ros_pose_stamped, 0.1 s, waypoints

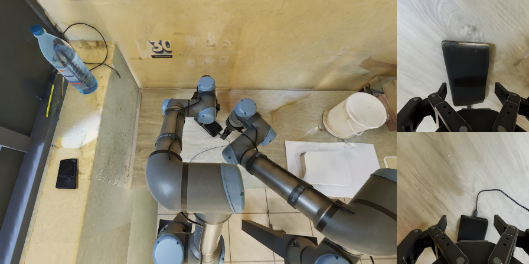R 558 88 75, 5 4 -100, -86 50 -2, 87. L 619 192 38, -12 -13 -99, 74 -67 0, 87. Camera 203 238 991, 34 1 -94, 11 -99 3
right_pose: {position: {x: 0.5578, y: 0.0884, z: 0.0754}, orientation: {x: -0.498, y: 0.866, z: 0.006, w: 0.033}}
right_gripper: {position: 0.0870}
left_pose: {position: {x: 0.6191, y: 0.1923, z: 0.0383}, orientation: {x: 0.910, y: 0.405, z: -0.079, w: 0.035}}
left_gripper: {position: 0.0871}

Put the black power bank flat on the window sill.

right_pose: {position: {x: 0.5500, y: 0.1150, z: 0.0383}, orientation: {x: -0.440, y: 0.898, z: 0.008, w: 0.018}}
left_pose: {position: {x: 0.6188, y: 0.1924, z: 0.0384}, orientation: {x: 0.910, y: 0.406, z: -0.079, w: 0.036}}
